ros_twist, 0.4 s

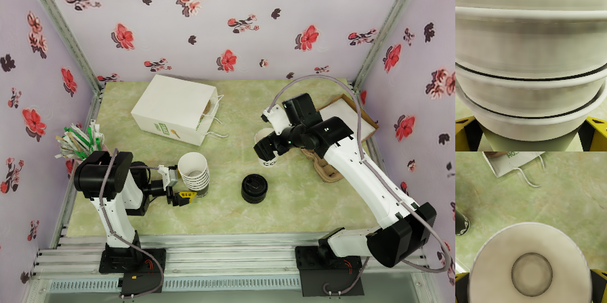R 292 -124 251, 45 39 -80, 63 -77 -2, 87. L 239 126 68, 18 -98 -12, -98 -19 3, 73. Camera -168 8 965, 51 0 -86, -2 -100 0

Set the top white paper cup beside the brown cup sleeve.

right_twist: {linear: {x: 0.027, y: -0.106, z: -0.099}, angular: {x: -0.01, y: -0.02, z: -0.17}}
right_gripper: {position: 0.086}
left_twist: {linear: {x: 0.000, y: 0.000, z: 0.000}, angular: {x: 0.00, y: 0.00, z: 0.00}}
left_gripper: {position: 0.070}
